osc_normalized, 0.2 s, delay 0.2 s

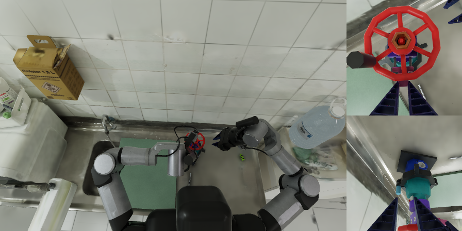R 422 -168 200, 18 39 -90, -94 34 -4, 28. L 370 -25 211, 41 -27 -87, -56 -83 -1, 16. Camera 58 50 1170, 48 0 -88, -2 -100 -1

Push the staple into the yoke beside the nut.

[0.000, 0.000, 0.000, 0.000, 0.000, 0.000, 0.45, 0.011, -0.007, 0.000, 0.000, 0.000, 0.000, 1.00]
